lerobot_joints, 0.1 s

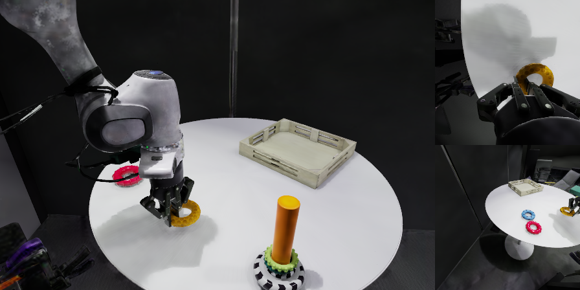R joints 13 20 -14 -143 16 162 75, 461 -38 47, 0 -1 -100, 100 0 0, 19. Camera 187 -481 528, 61 63 -48, 72 -69 -1
{"j1.pos": 13.2, "j2.pos": 20.4, "j3.pos": -14.4, "j4.pos": -143.3, "j5.pos": 15.8, "j6.pos": 162.3, "j7.pos": 75.4, "grip.pos": 22}

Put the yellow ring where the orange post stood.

{"j1.pos": 13.1, "j2.pos": 21.6, "j3.pos": -14.3, "j4.pos": -142.4, "j5.pos": 16.6, "j6.pos": 162.9, "j7.pos": 74.8, "grip.pos": 0}
